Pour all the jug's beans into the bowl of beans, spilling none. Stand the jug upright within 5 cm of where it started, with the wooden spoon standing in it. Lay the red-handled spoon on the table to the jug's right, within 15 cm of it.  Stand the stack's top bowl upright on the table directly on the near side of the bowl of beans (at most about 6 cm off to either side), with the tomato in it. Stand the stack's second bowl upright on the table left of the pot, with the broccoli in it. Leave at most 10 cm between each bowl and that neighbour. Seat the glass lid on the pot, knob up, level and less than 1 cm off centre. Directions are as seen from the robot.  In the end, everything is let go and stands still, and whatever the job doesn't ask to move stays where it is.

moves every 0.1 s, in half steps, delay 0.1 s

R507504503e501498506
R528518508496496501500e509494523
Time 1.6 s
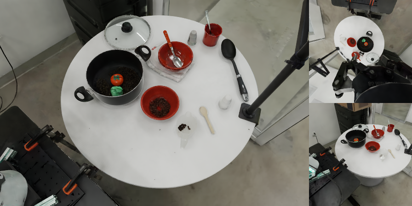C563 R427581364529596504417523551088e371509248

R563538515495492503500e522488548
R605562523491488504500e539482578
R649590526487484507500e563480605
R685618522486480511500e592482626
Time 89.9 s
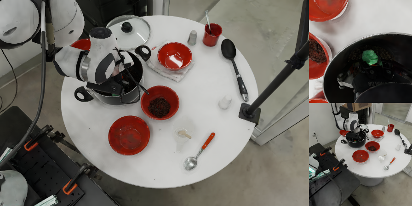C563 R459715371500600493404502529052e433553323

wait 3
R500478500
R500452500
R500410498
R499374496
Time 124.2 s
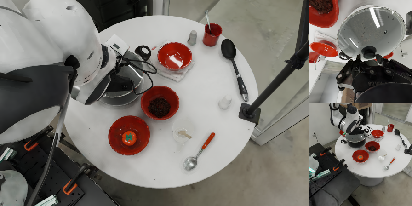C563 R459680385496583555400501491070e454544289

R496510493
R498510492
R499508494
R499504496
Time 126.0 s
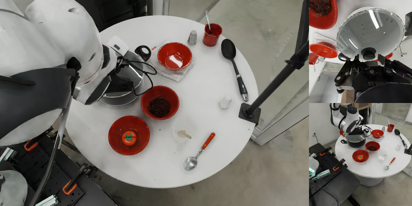C563 R460679384494583555400499491073e454542284

R501404447
R499390445
R495386448497498495500
R493408457495498495500
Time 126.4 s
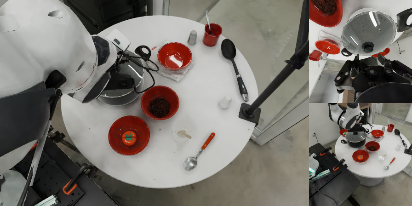C563 R461666380494583556400499491073e452535276

R489430468
R489460476
R491478486
R494490489
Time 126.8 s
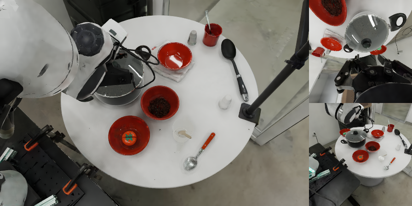C563 R460658377494584554401500489073e448529268

R494494493
R497494495
R497494496
R499494496
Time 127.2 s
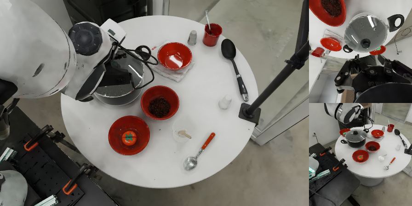C563 R460658376494584554401500489073e447528268

R502496498
R502496498
hold
hold
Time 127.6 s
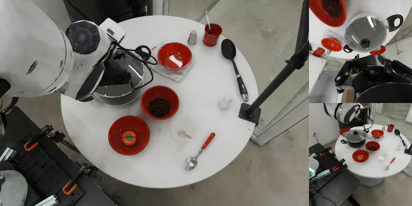C563 R460657376495584553400500490073e446527268

hold
hold
hold
hold
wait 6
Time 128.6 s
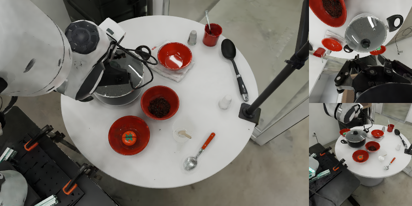C563 R460657376495584554400500490073e446527268

hold
hold
hold
hold
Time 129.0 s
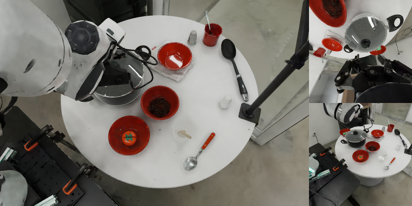C563 R460657376495584554400500491073e446527268

done
